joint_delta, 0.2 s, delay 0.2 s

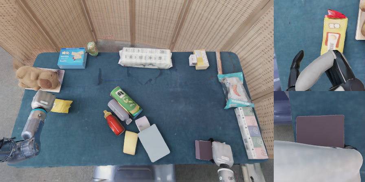R joints 10 -80 -11 -104 -55 84 -29, 226 -394 27, 1 26 -96, 100 -2 0, 76, tips -31 87 124, -50 151 133, -43 84 83, -61 79 76, -73 80 61. L joints -69 -61 25 -105 10 59 53, 400 451 137, -16 26 -95, 98 -3 -17, 83, tips 20 81 133, 32 153 141, 29 76 82, 46 81 73, 59 83 56. Camera 226 -9 858, 36 1 -93, 3 -100 0

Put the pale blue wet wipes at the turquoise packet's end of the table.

R500495502502505499495521t498494504i500505499 L500500500500500500500505t500501500i500499500
